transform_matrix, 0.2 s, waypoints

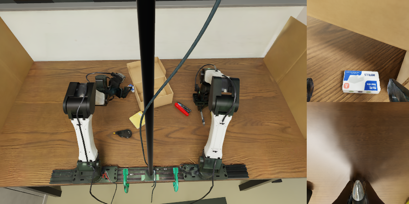R 353 -290 14, -18 1 -98, 1 -100 -1, 10. L 500 139 57, 68 -62 -39, -67 -74 1, 77. Camera -190 -2 907, 55 -2 -83, -2 -100 1
right matrix: 0.984 0.006 -0.177 0.353 0.009 -1.000 0.011 -0.290 -0.177 -0.012 -0.984 0.014; gripper: 0.010
left matrix: 0.297 -0.670 0.681 0.500 -0.251 -0.743 -0.621 0.139 0.921 0.014 -0.388 0.057; gripper: 0.077

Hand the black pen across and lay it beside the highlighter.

right matrix: 0.982 0.001 -0.188 0.349 0.003 -1.000 0.011 -0.291 -0.187 -0.012 -0.982 0.011; gripper: 0.005
left matrix: 0.298 -0.671 0.679 0.500 -0.246 -0.741 -0.624 0.139 0.922 0.019 -0.386 0.056; gripper: 0.078
